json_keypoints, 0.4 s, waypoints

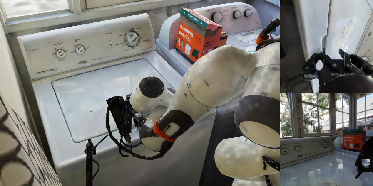R 452 184 35, 55 -5 -83, 84 3 55, 63. Camera -266 490 774, 71 -33 -62, -42 -91 0
{"arm": {"points": [385.7, 190.2, 135.1, 416.7, 182.7, 12.1, 486.4, 185.1, 57.8]}}

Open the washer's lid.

{"arm": {"points": [385.5, 193.5, 127.1, 416.9, 187.8, 4.2, 486.0, 188.9, 49.7]}}
